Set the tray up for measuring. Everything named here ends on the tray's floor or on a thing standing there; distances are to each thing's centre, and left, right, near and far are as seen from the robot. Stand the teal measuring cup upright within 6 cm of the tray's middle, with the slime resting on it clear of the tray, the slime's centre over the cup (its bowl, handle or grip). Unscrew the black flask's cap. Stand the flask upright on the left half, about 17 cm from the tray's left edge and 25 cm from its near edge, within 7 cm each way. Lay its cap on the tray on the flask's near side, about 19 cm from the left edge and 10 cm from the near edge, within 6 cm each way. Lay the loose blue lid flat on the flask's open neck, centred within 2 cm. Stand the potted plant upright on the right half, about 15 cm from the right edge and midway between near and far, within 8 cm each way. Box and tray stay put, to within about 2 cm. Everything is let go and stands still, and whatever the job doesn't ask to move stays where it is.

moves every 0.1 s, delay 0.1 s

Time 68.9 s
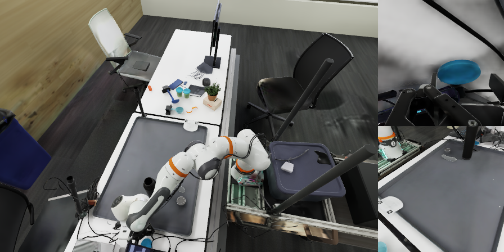C553 R442810279534583456580498560080e515707362

R496504497
R496503497
R496502497
R498502498
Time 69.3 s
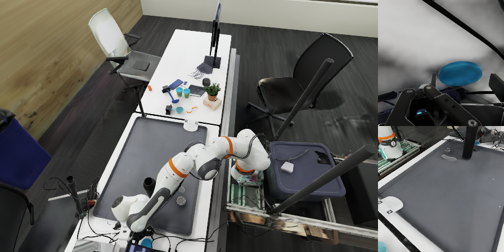C553 R442810279533584456581499559080e515707362

R500502499
R501502500
R502502502
R501501503
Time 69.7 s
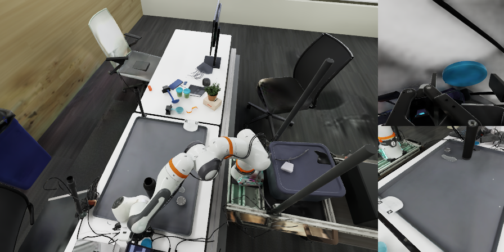C553 R441811278531584456581501558080e515707362

R501500503
R501499502
R501498502
R501498501
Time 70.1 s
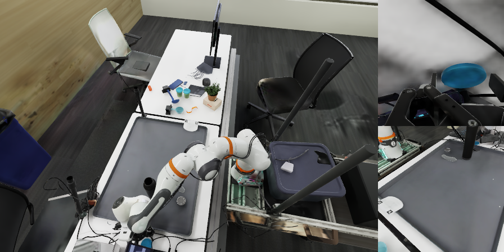C553 R441812278531584456581500558080e515707362

R501498501
R501498500
R501498500
R501497500
R501498500
R501498500
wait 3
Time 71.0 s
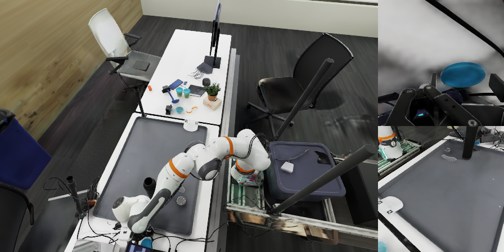C553 R441811278531584456581500558080e515706362

R500500500500500499460
R500500500500500499460
R500500499500500499460
R500500500500499499460
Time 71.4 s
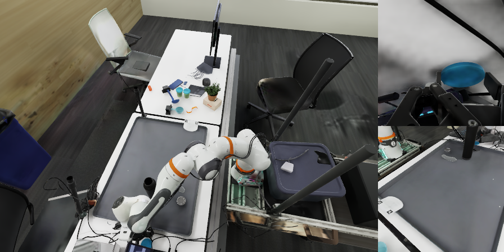C553 R441811279531584456581500558066e515706362

R501501500500499499460
R501501500500499499460
R501501500500499499460
hold
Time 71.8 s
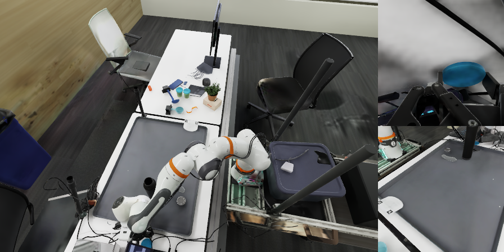C553 R441811279531584456581500558064e515706362

hold
R498501499
R498501499
R497502499
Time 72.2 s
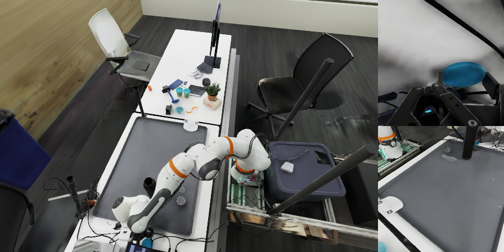C553 R442811279533584457581499559064e515706362

R497502498
R497502499
R498502499
hold
